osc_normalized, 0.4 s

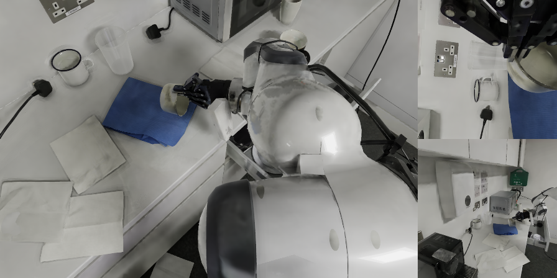R 637 -122 113, 71 65 -27, -19 -18 -96, 4. Camera 173 38 741, 40 -23 -89, -49 -87 0

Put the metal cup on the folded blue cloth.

[0.022, 0.018, -0.063, 0.043, -0.017, -0.019, 1.00]
